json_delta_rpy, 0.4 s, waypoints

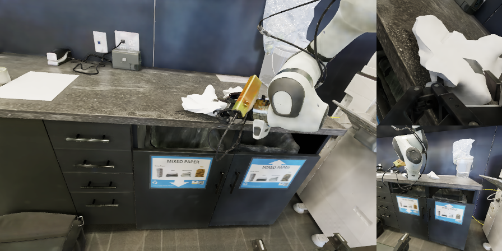R 642 170 55, 74 58 -34, 66 -51 55, 56. Camera 28 382 368, 82 -15 -55, -10 -99 13

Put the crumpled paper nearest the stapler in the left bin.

{"arm": {"position": {"x": -2.3, "y": 1.7, "z": -1.7}, "rotation": {"roll": 0.0, "pitch": 0.3, "yaw": 0.3}, "grip": 0.03}}
